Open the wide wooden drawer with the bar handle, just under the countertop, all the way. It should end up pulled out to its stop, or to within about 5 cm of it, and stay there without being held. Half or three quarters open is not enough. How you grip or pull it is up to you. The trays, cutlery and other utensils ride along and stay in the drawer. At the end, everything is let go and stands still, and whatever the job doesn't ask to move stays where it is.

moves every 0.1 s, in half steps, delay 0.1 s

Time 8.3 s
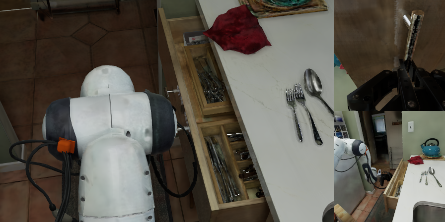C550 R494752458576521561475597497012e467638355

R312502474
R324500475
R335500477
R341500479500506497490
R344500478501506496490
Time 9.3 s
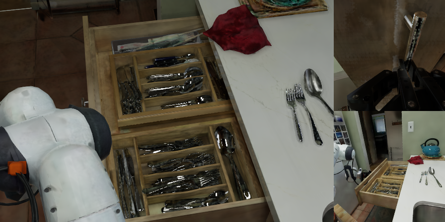C550 R430752447573524564473596495012e440647350

R407500490499506494490
R428500493499508494490
R442500497499508494490
R458500499499508494490
R467500500499508494490
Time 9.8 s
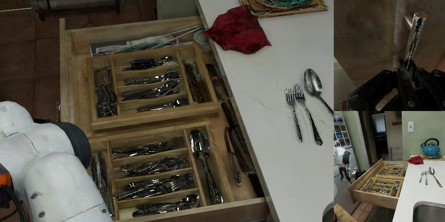C550 R412752444573524564473596495012e432654347

R473500502500506497490
R476500502500506497490
R478500503500506497490
R475500504
R473500502
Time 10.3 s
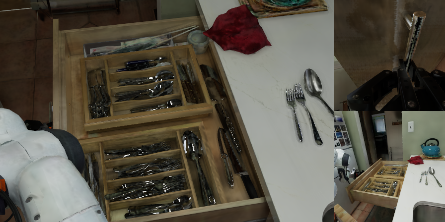C550 R407752444574522563474596496012e429658346

R470500503
R470500503
R470500503
R478500503
R482500504
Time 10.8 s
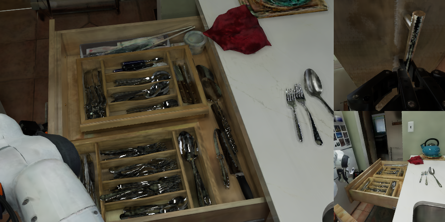C550 R404752443575522563475597497012e427661345

R486500505
R486500505
R485500504
R486500505
R485500504
R486500505
R483500502497500500540
R482498501497500500540
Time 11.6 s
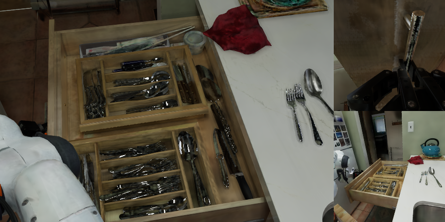C550 R404752443575522562475597497013e426661345

R473494490497500500540
R469490472497500498540
R456484452497500498540
R450476437497502498540
R449464432498504496540
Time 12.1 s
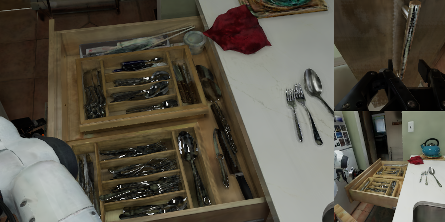C550 R398751442573523564473596496056e425661343

R454454428498506496531
R468454439498508496523
R481460448496508495514
R496470462496508495506
R506478469496508495500
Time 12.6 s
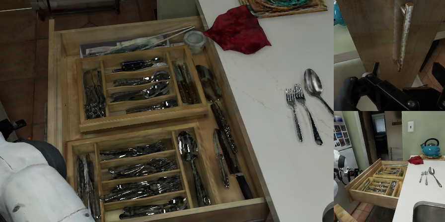C550 R390747436573523565473596497088e421660340

R509484472496508495500
R509484472496506495500
R509486472496506495500
R509486472496506495500
R506486475496506495500
R502488481
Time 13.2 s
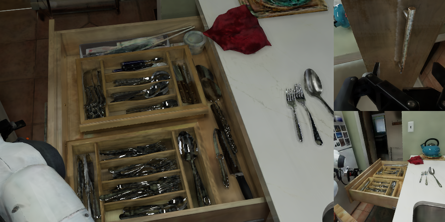C550 R391746434575522562474597496088e421659340

R501492488
R502496494
hold
R503502502
R503502502
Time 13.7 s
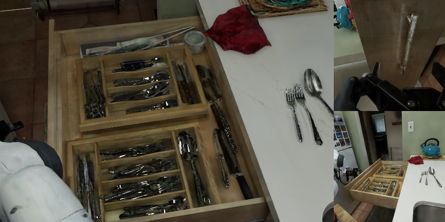C550 R390744432575522562475597496088e420658339

R502502504
R502502504
R502502504
R502502504
hold
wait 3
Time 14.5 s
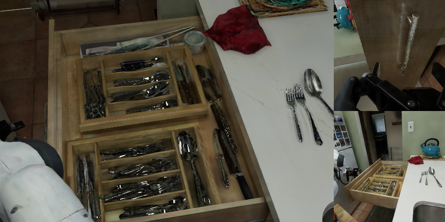C550 R391744432576522562476597496088e421658339

hold
hold
hold
hold
hold
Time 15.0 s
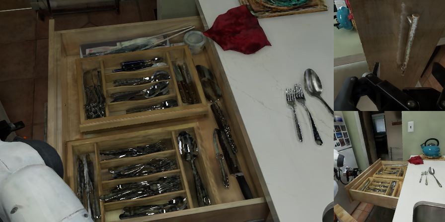C550 R391744432576522562476597496088e421658339

hold
hold
hold
hold
hold
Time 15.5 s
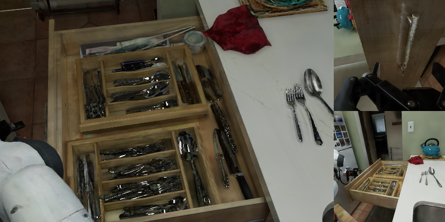C550 R391744432576522562475597496088e421658339

done
